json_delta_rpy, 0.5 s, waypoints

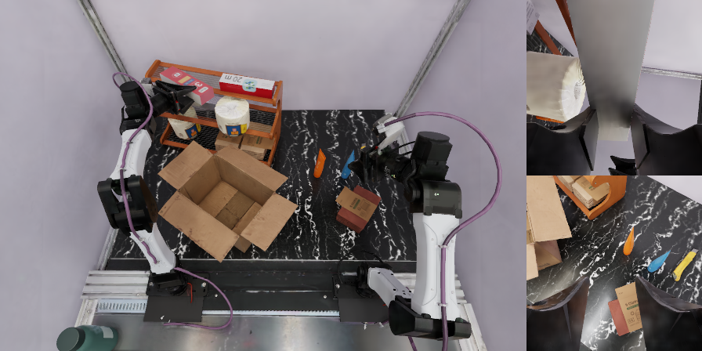R 263 -238 353, 75 52 -42, 57 -82 1, 49. L 536 257 342, 81 -57 -15, 15 -5 99, 33. Camera -159 2 975, 51 3 -86, 1 -100 -2

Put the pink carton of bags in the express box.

{"right": {"position": {"x": 0.0, "y": 0.1, "z": 0.0}, "rotation": {"roll": 0.0, "pitch": 0.0, "yaw": 0.1}}, "left": {"position": {"x": -96.2, "y": -60.4, "z": 11.4}, "rotation": {"roll": 4.0, "pitch": 19.6, "yaw": 4.9}, "grip": 0.00}}
